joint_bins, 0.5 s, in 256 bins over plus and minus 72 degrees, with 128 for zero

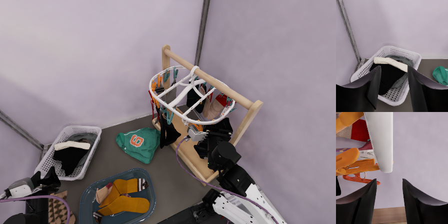R joints 20 34 57 -15 51 -92, 207 -400 434, 85 -53 6, -9 -2 100, 38. L joints 3 40 38 15 2 -1, 319 315 348, 98 1 20, 1 -100 0, 42. Camera -59 -41 916, 63 -26 -73, -38 -92 0

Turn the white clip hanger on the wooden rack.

128 128 128 127 128 128 115 128 128 128 128 128 128 122
